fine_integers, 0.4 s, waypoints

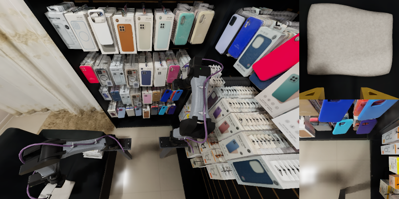R 277 -258 611, 48 -1 -88, 0 -100 1, 93. L -219 614 172, -41 29 -86, 13 96 26, 20. Camera -183 -5 1092, 60 -5 -80, -5 -100 2
27679,-25751,61119,30318,-14,7693,9300,-21936,61423,17248,-915,-26734,-4002,2042

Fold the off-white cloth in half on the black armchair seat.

27677,-25750,61126,30318,-14,7696,9300,-23219,72180,7773,-1478,-26543,-5308,1956
